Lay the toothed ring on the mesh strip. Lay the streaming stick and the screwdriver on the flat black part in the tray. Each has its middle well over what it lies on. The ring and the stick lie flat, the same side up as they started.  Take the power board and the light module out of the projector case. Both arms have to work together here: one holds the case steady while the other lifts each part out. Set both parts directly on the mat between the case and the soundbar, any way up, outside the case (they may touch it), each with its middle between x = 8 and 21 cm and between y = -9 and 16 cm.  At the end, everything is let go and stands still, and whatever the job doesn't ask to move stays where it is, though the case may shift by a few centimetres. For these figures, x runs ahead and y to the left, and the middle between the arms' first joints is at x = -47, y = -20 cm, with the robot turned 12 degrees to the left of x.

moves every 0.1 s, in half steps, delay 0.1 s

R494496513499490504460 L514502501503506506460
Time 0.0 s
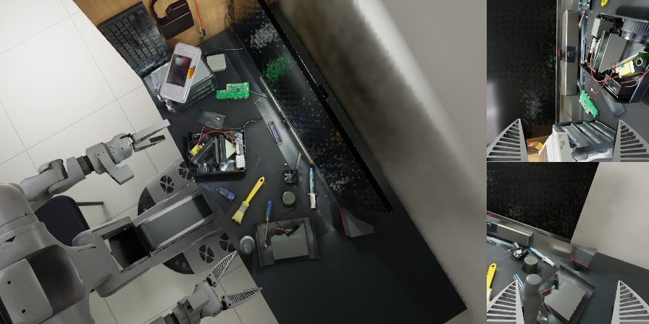C584 R509780199580534550559470425119e356749145 L442783307580536548469593482118e309750212

R486494525498480509460 L529504505506512511460
R480484544496468513460e574590441 L556500506511520516460e496582621
R476480557495458517460e626630432 L572502507514528522460e515600658
R474474566495454515465 L580500514517530523460
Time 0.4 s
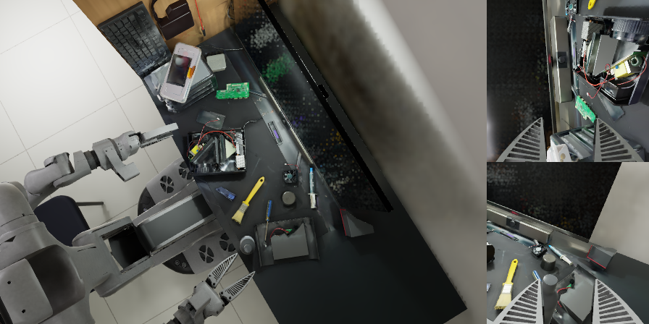C584 R503781206563545564577475442041e371763138 L450786308580545540454589491040e312761229

R478466567499456514490 L586494514519532523478
R478468567497454515500 L586494514519532523493
R482468566495452515500e756546446 L586494516519532523500
R489474559495452515500e739504453 L585496517519532525500
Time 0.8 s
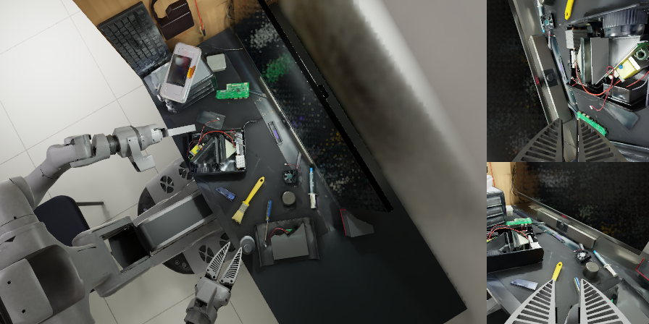C584 R496776220530553579595487472029e411780128 L466789310578556527439579511018e325774264

R495482550493452516500 L581496521519530525500e586468687
R500490545491452516500 L584496523519528523500e580434687
R504494544493452516500 L579502532519526523500
R518502539488464512500 L578504536519524523500
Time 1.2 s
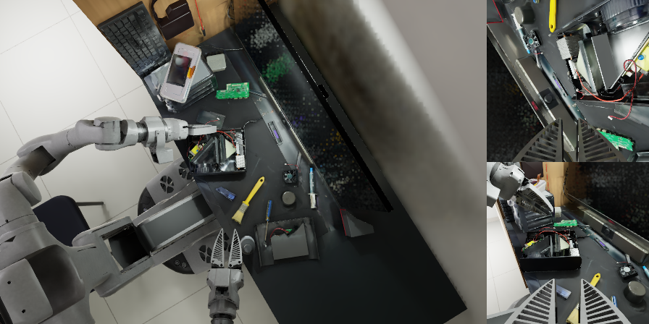C584 R492776230493558581600501508029e449775123 L483791310572568517431565533018e343767296

R527508538483476509500 L574502539519524523500e593390625
R543522535474496503500e613430516 L565500545518522521500e589396597
R561532531467514496500e605430529 L562496547518522519500
R573538519468520494500 L554502539516524521500
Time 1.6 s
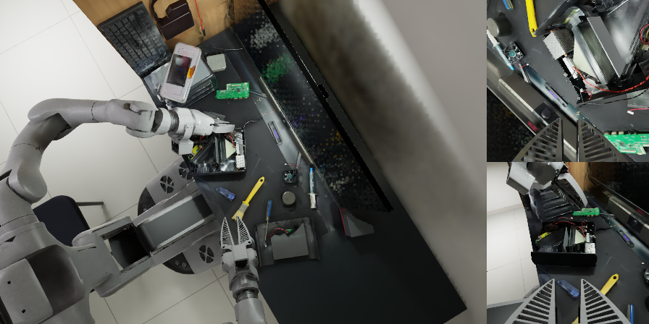C584 R497784238484571568599509514029e472762125 L496797314561578511429548552018e362749317

R576532514474518493500 L549504536515522524500e592412546
R576538506476516492500 L540506539515522524500e591408538
R587536500476518492500e567406512 L537500546512520522500
R586526504478518492500e562416525 L534514538510520522500
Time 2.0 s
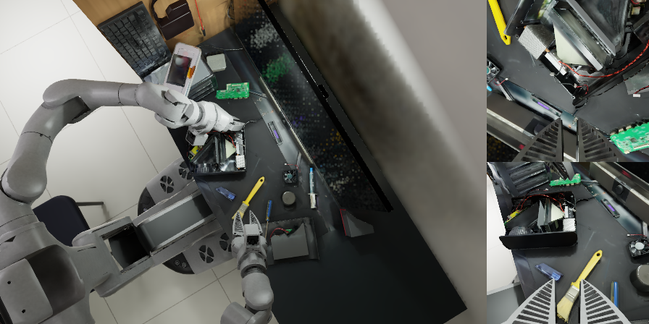C584 R507797240490584554599511502029e486748129 L502804319546588509431529567018e381735323

R587516510480516490500 L532528529508520523500
R583518517480514492500 L526536520508520523500e594446491
R575526521480514493500 L523540514508520523500e592444483
R562538525485510495500 L526532518508518519500
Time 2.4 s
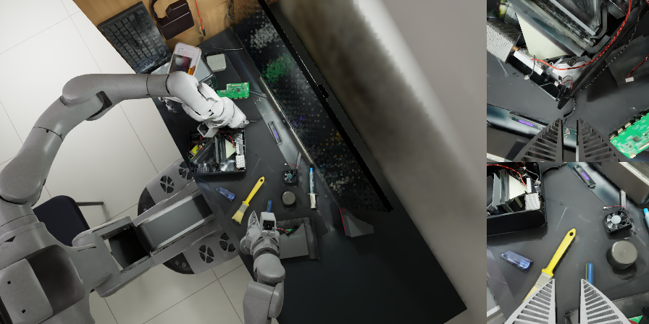C584 R521807240498592539599506489029e495737137 L505815322529595508438512578018e399726321

R548556528491506496500 L522538510508518519500
R521564523496504499500e505502528 L514534501505514517500
R502558522e502498512 L512522498504510511500e561458468
R512518518 L508508499503506506500e532468484
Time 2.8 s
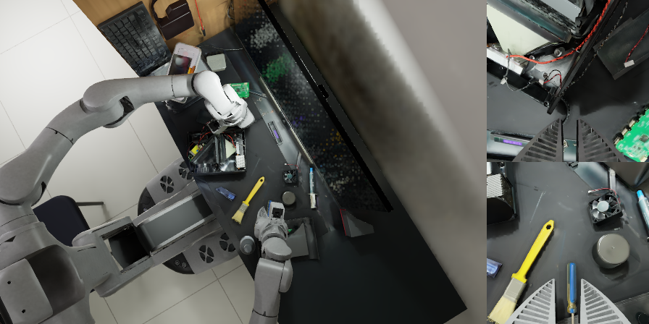C584 R526820244500594535599505486029e497736144 L506824323518598510446501584018e413720316

R508500511 L513486506
R505498505 L506492499
R503500504
hold
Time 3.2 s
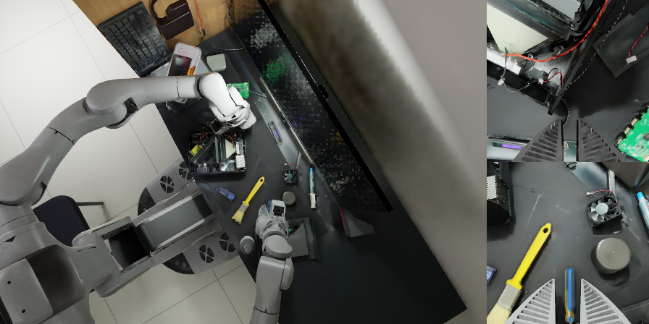C584 R527820245501593536599504486029e498736145 L508822324518598511446501584018e416717314

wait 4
R500502500
R500504500
R500508498500498500500
R500510498e505480495
R498506498e507476495 Le502478502
R511490504 L500504498e502476502
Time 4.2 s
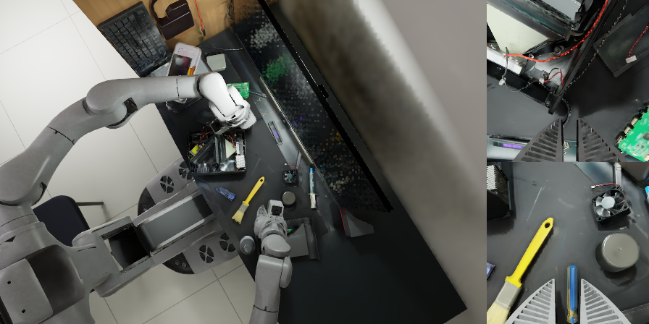C584 R526823245500594535599504487029e498735144 L507824323517598510447500585018e416716314

R504500501500500500500 L507498507
R498506498 L500510498
R498506500 L495514497
R498508500e503484493 L493516497
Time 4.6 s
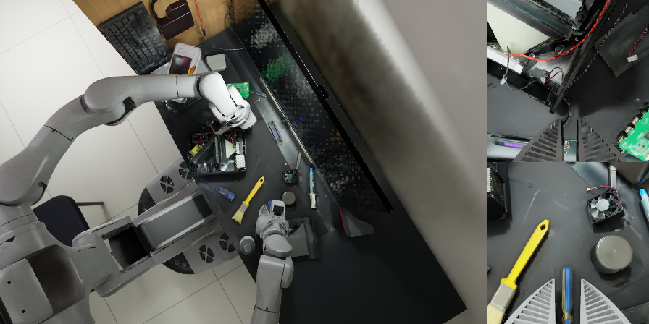C584 R527823245501594535599504487029e498733144 L508822324519598510446501584018e417714314

R496510501e505482493 L493518497
R507496507 L494518499e502490500
R505502503 L494518499e502488500
R500508498 L500506500
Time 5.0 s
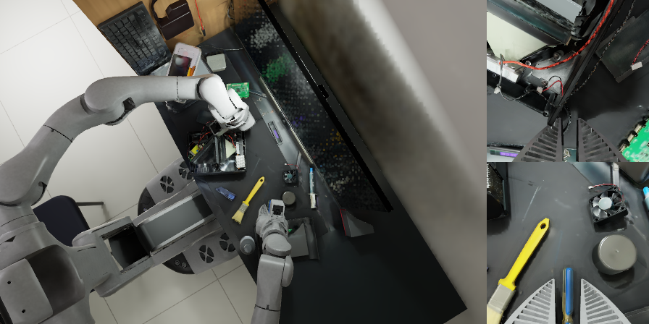C584 R527825245501594535599504487029e499732144 L507825323518598511446501584018e417714314

R498508498 L498512498
R498508498 L495518497
R497510496e501490496 L494520499
R495508497e503488495 L494520501
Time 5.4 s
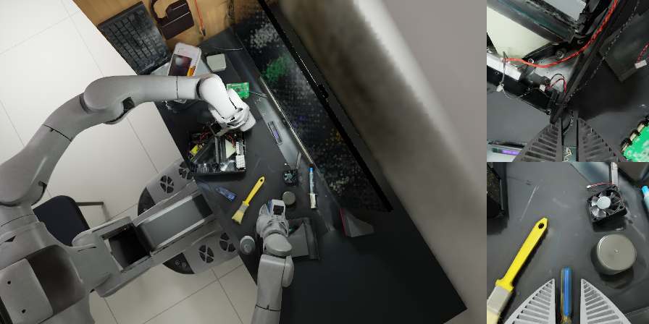C584 R526828244500594534599504487029e499732144 L508826323519598510446502584018e417714314

R503494506 L494518501
L494516501
L494516501
L494518501
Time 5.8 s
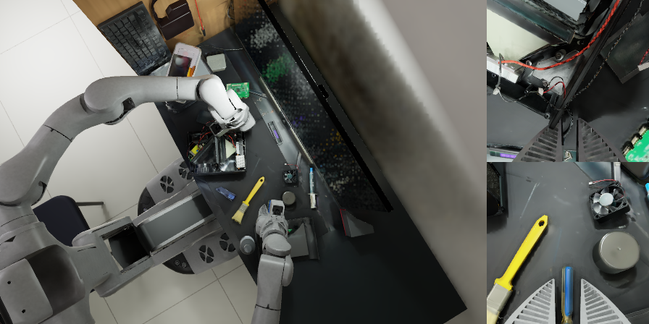C584 R527827245501594535599504487030e499731144 L508827323519598510446502584018e417715314

L496518501
L496516501
L496514501
Re502488498 L494512503
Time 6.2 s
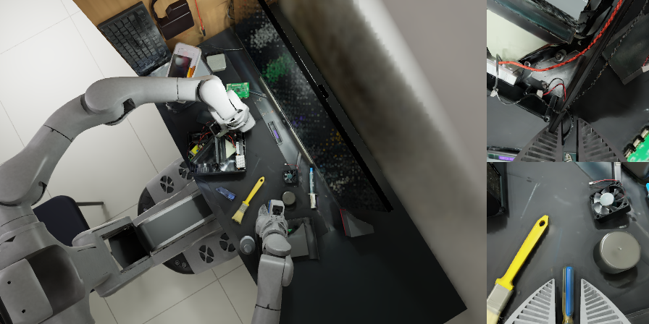C584 R527827245500594535599504487030e499730144 L508828323519598510446502584018e417715314

Re502488498 L494512503
R507492505 L494512503
L494510503
L498504502
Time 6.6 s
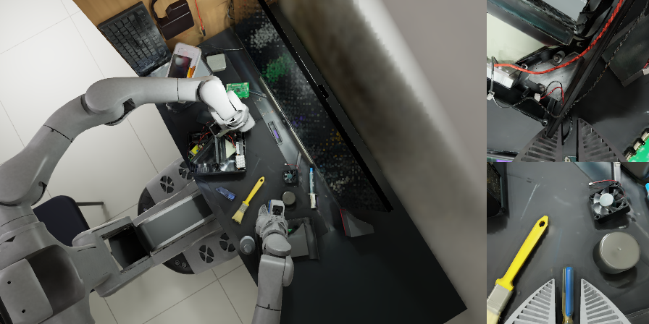C584 R527827245500594535599504487030e499729143 L507829323518598510446501584018e417715314

R500500500 L500500500
hold
hold
hold
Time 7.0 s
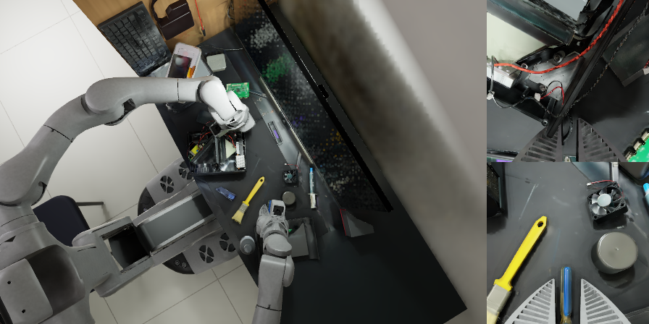C584 R527827245501594535599504487030e499729143 L507829323518598510446501584018e417715314

R496502501
hold
hold
hold
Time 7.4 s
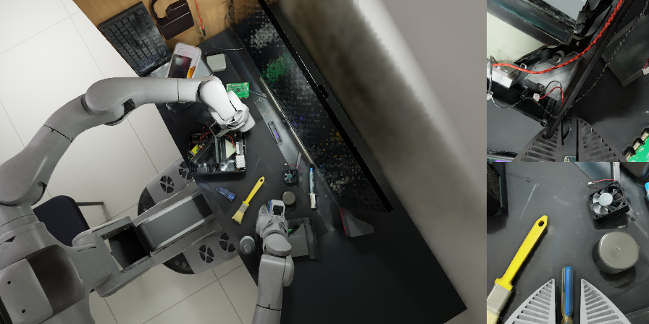C584 R527827245500594535599504487030e499729144 L507829323518598511446501584018e417715314

hold
R500500500500500500471 L500500500500500500482
R500500500500500500471 L500500500500500500482
R500500500500500500488
R500500500500500500488
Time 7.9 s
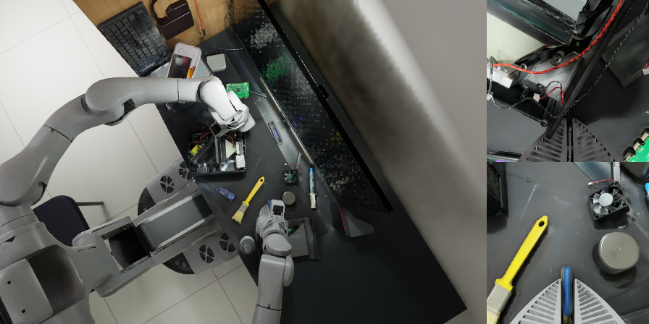C584 R527827245500594535599504487014e500729144 L507829323518598511446501584004e417715314

R500500500500500500488
R500494500 L502494502
R500488500 L502486502
R502464498 L495468527500488500497
R501444496 L488454555500476500497
R518434476 L471464554500460498497
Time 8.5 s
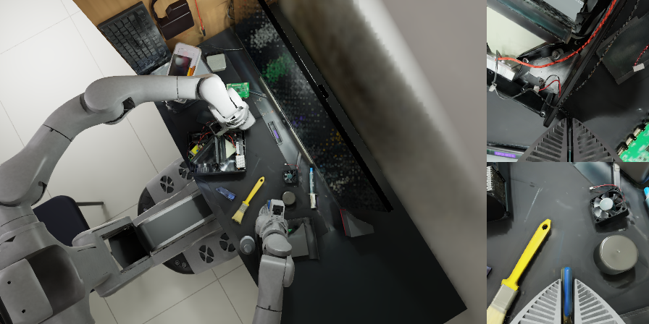C584 R526821245500594535599505487014e500726142 L506824327517598512439501580004e415714315

R530438456500502498490 L456482537500450500497
R546460432 L441498521500448502497e443502533
R550482421 L440502515500448500497e447496530
R547490416500504500490 L442494517502446498497
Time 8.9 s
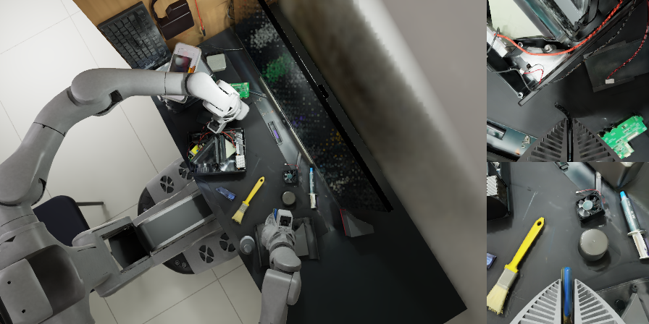C584 R533813233500594535599505487013e499722135 L496822333511598517415501552004e407713320

R545488416502506500490 L441496511502446500497
R535512436 L448494506502448500497e481456510
R521534459 L458484504502448498497
R506536479 L466484494501448496497
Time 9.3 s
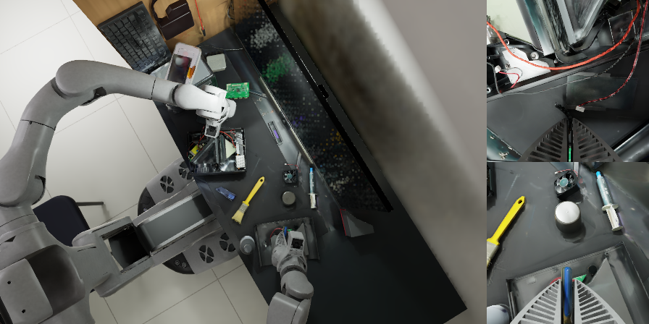C584 R540815222502593536599504484013e495721127 L483823333503598520401500515004e402708323

R500528488 L461494487502448498497
R499520494 L459498479502448498497
R501518496 L458500473502448498497
R503514495 L459514467502460500497
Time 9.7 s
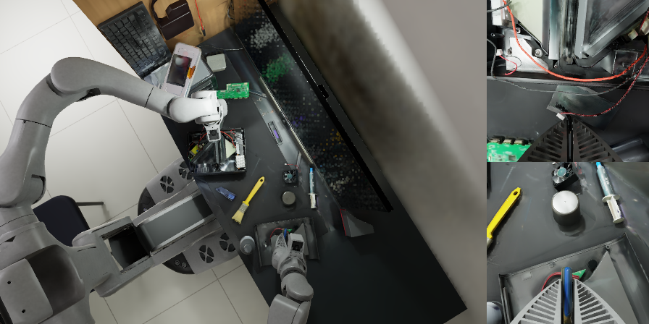C584 R540818220501593536599505484013e494722126 L474823329496598520403501477004e402705323

R501512496 L463526466500472500497
R501510496 L475528476498488500497e511494496
R501506496 L492522491e513482493
R501504496 L515500503
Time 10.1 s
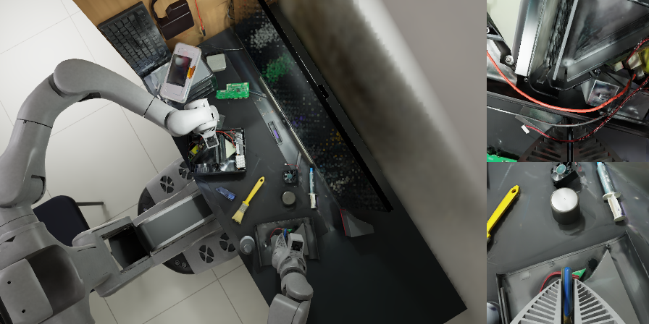C584 R540819220501593536599505484013e494723126 L468828324493598519406500465004e403705323

R502504498 L509502502
R501504496 L502504500
R502504498 Le507488497
Le507488497
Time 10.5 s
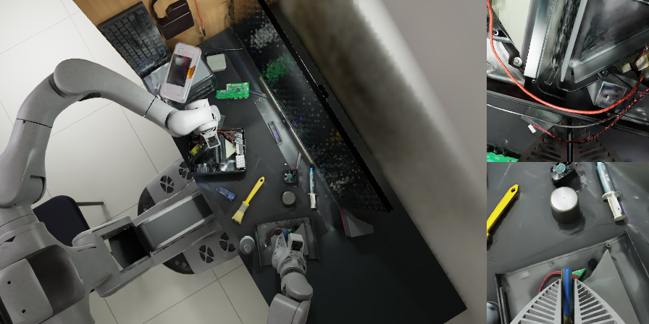C584 R540820220501593536599505484013e494723126 L468829324493598520406501465003e404704322

L507496503
L504498501
hold
hold
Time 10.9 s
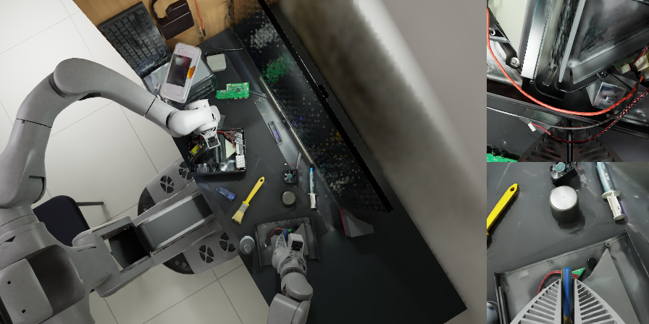C584 R540820220501593536599505484013e494723126 L469829325493598520406501465003e405703322

R500498500500500500540 L502498502502500500540
R500498500500500500540 L502498502500500500540
R500484500500500500529 L502474500500500500540
R500468500500500500506 L500450500500500500540e499448496
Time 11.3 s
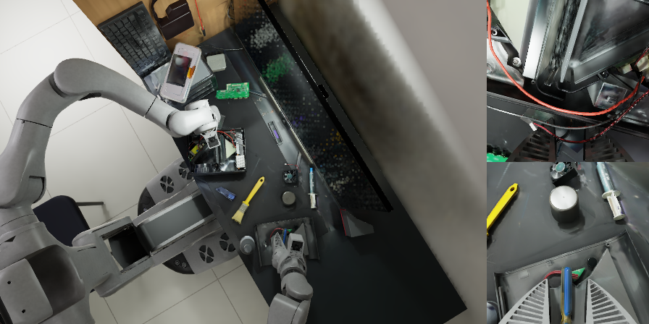C584 R540820220501593536599504484051e494722125 L469827325493598520406501465048e404699322

R504442497504500499500 L500410500500500500540e491422494
R510424498511500496500 L513372506501500496540
R536432487513498495500 L518390501497480486525
R557448477513498495500 L520420498492462479511
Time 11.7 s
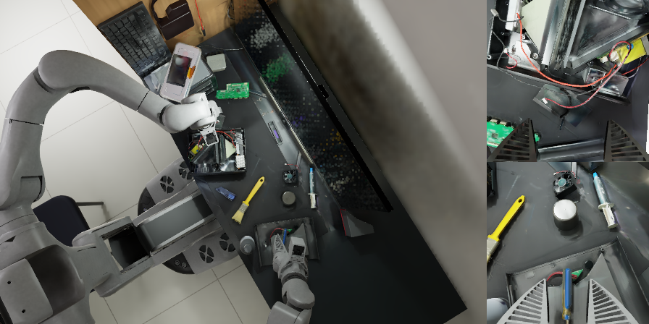C584 R542808219502591540599504486052e493720122 L470808324496598518408503460103e402689321

R566458473513500495500 L545452492490454478500e492484500
R566466471513498495500 L571474487490452478500e521498492
R568468471513498495500 L581480487492456477500
R568470471514498497500 L570496483490460481500
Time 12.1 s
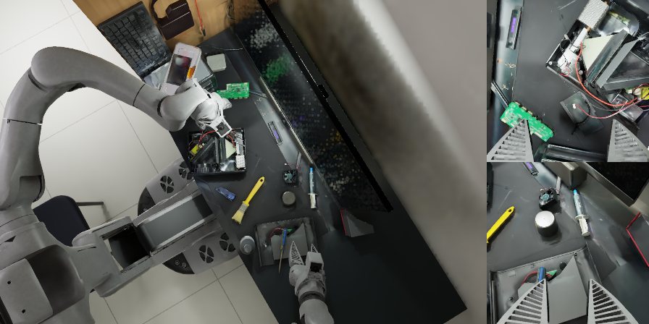C584 R556801213504587549599502488052e491719119 L484798322510599512428515432104e402688321

R568470471514498497500 L554508482491464485500
R566472471513498495500 L547514481492468487500
R549480479509498496500 L537520483492472489500
R536484483508498499500 L546506494496474489500
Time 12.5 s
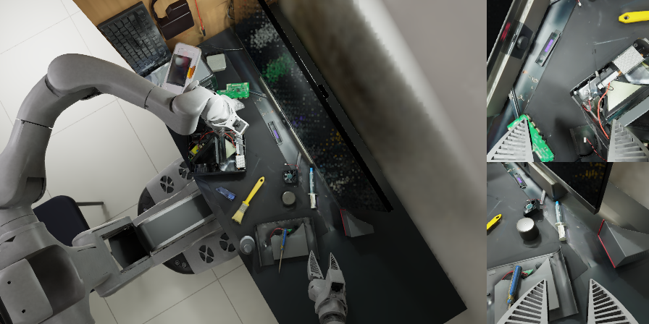C584 R569796207506583556599500489052e491719119 L495800317518598508448516416104e406692320

R517490495 L546502495496474489500
R506494501 L544504494495476487500
R499496504 L541512492495474487500
R498494502 L537524489494474489500e516530497
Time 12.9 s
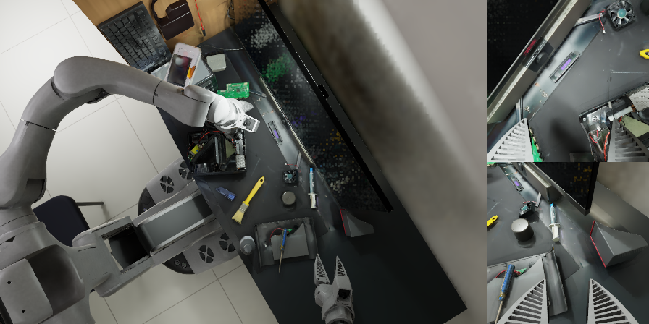C584 R571795206506582557599500489052e491719119 L505800316527596509466518408104e410694318

R498494502 L536528487494474489500
L544526486493472485500
L546540483491470485500
L550546483489468486500e515530493
